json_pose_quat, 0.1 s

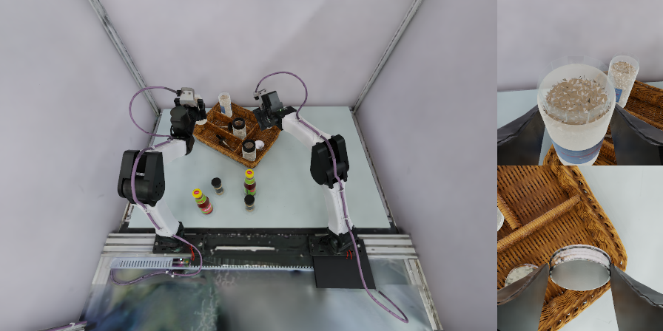R 545 -57 124, 72 18 -67, 41 -89 20, 58. L 550 265 232, 100 -4 1, -4 -100 -2, 59. Camera -119 10 848, 50 3 -87, 1 -100 -2
{"right": {"position": [0.545, -0.057, 0.124], "rotation": [0.004, 0.884, 0.233, 0.405], "gripper": 0.058}, "left": {"position": [0.550, 0.265, 0.232], "rotation": [0.005, 0.702, -0.023, 0.712], "gripper": 0.059}}

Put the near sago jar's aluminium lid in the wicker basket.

{"right": {"position": [0.555, -0.054, 0.117], "rotation": [0.008, 0.876, 0.216, 0.431], "gripper": 0.017}, "left": {"position": [0.558, 0.257, 0.199], "rotation": [0.028, 0.708, -0.031, 0.705], "gripper": 0.017}}
